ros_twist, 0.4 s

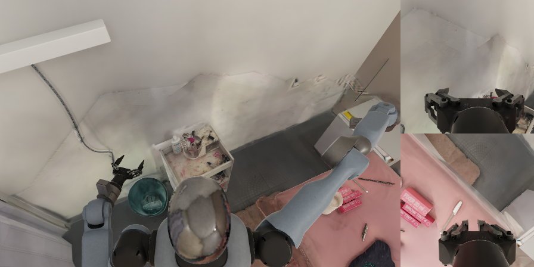R 428 -772 378, -8 -17 -98, 93 -38 -1, 21. L 418 317 427, 92 -28 -27, -28 -96 3, 103. Camera -101 -11 1398, 55 1 -83, -2 -100 -2

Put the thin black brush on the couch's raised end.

right_twist: {linear: {x: 0.033, y: 0.013, z: 0.037}, angular: {x: 0.11, y: -0.04, z: -0.07}}
right_gripper: {position: 0.022}
left_twist: {linear: {x: 0.000, y: 0.000, z: 0.000}, angular: {x: 0.00, y: 0.00, z: 0.00}}
left_gripper: {position: 0.103}
